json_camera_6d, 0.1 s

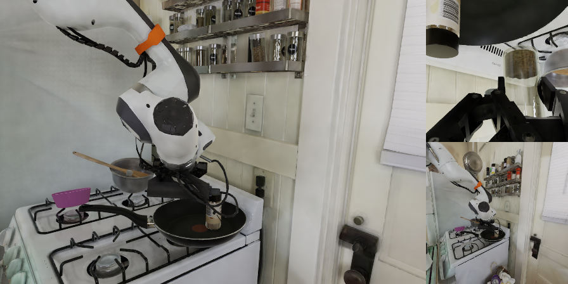R -89 95 805, -6 41 91, -100 -7 -4, 42. Camera 456, 4 -98 -19
{"arm": {"position": [-0.089, 0.095, 0.805], "rotation": [-0.053, 0.910, -0.411, -0.996, -0.075, -0.038], "gripper": 0.042}}

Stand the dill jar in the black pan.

{"arm": {"position": [-0.077, 0.133, 0.814], "rotation": [-0.024, 0.916, -0.401, -0.999, -0.039, -0.030], "gripper": 0.002}}
